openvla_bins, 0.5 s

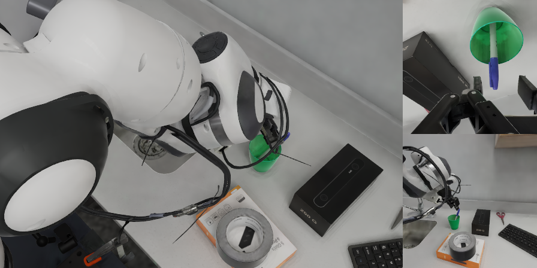R 162 -6 910, 44 39 81, -28 -80 54, 45. Camera 897, 0 -56 -83

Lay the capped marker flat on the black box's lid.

129 129 129 128 128 128 141
